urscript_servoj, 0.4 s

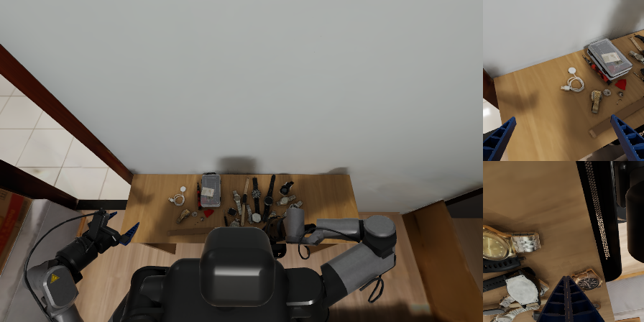R joints -69 -83 92 -140 123 -46 -78, 233 -135 47, 11 32 -94, -96 29 -1, 0. L joints 34 39 69 -129 -71 -81 -57, 239 402 256, 74 -34 -58, -39 -92 4, 101. Camera 42 -38 1143, 45 0 -89, 0 -100 0
servoj([-1.2094, -1.4403, 1.5984, -2.4497, 2.1433, -0.7992, -1.3585]) # right
rq_move(255) # right
servoj([0.6000, 0.6872, 1.2074, -2.2575, -1.2469, -1.4157, -0.9967]) # left
rq_move(0) # left

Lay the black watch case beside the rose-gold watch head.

servoj([-1.2900, -1.3996, 1.6038, -2.3128, 1.8923, -0.7739, -1.6599]) # right
rq_move(124) # right
